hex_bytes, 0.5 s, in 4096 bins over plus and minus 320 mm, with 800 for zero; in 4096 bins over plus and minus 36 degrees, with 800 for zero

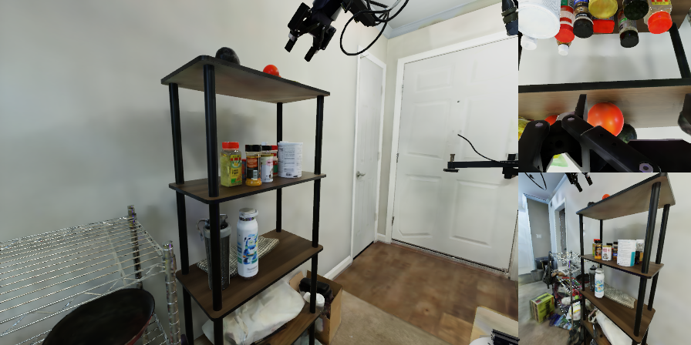R 110 -239 649, -49 72 49, -74 -4 -68, 88. Camera 504, 0 16 99, 100 0 0

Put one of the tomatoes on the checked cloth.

7307BA81880E70A7E9000
